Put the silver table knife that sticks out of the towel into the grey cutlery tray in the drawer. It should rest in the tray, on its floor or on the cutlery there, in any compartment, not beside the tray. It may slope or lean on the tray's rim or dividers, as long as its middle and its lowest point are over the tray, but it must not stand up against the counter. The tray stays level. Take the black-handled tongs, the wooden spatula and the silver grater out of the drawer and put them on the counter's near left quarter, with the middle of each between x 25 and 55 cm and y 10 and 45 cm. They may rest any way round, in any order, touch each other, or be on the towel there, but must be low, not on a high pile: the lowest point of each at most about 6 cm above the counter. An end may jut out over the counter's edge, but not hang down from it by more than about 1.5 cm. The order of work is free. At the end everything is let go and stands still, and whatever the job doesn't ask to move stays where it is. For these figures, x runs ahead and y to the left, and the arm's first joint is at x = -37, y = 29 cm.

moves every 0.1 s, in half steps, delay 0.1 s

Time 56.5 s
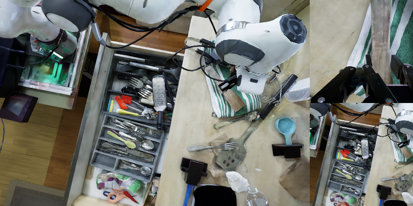C585 R570677280496598482585513552036e458597325

R522536516497498502515
R519532516497496502515
R517528517498496501509
R516528515
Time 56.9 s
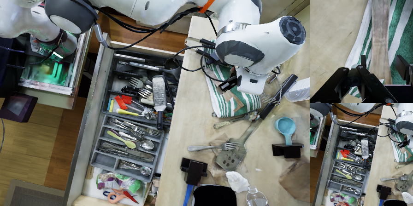C585 R571678280496598482585513551051e459599325

R515526514
R513520511
R508510507
R504502502
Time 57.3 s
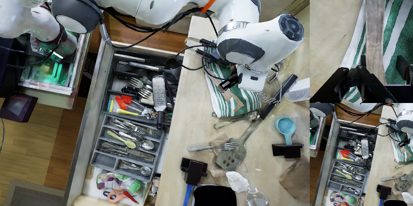C585 R573681282495598480584515552051e460601326

hold
hold
hold
hold
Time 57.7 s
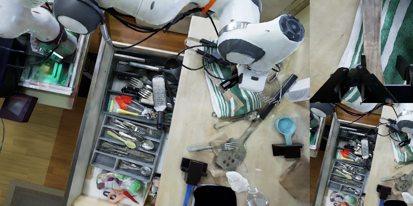C585 R573681282496598481584514552051e461602326

hold
hold
hold
hold
